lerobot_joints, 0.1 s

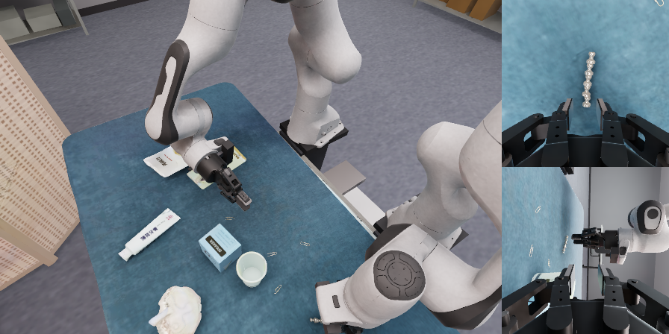R joints 0 25 -3 -135 73 93 65, 396 -35 147, -21 96 -17, -3 17 99, 29. L joints 19 1 -9 -167 2 168 -10, 332 308 52, 0 0 -100, -45 -90 0, 29. Camera 581 306 795, -32 -53 -79, -86 52 0
{"right_j1.pos": -0.1, "right_j2.pos": 24.6, "right_j3.pos": -2.9, "right_j4.pos": -134.9, "right_j5.pos": 73.0, "right_j6.pos": 93.0, "right_j7.pos": 65.1, "right_grip.pos": 35, "left_j1.pos": 18.9, "left_j2.pos": 1.0, "left_j3.pos": -9.1, "left_j4.pos": -166.8, "left_j5.pos": 1.9, "left_j6.pos": 168.0, "left_j7.pos": -10.3, "left_grip.pos": 34}

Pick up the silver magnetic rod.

{"right_j1.pos": -0.5, "right_j2.pos": 25.8, "right_j3.pos": -2.5, "right_j4.pos": -134.9, "right_j5.pos": 74.9, "right_j6.pos": 92.3, "right_j7.pos": 64.9, "right_grip.pos": 35, "left_j1.pos": 18.9, "left_j2.pos": 1.0, "left_j3.pos": -9.1, "left_j4.pos": -166.8, "left_j5.pos": 1.9, "left_j6.pos": 168.0, "left_j7.pos": -10.2, "left_grip.pos": 35}
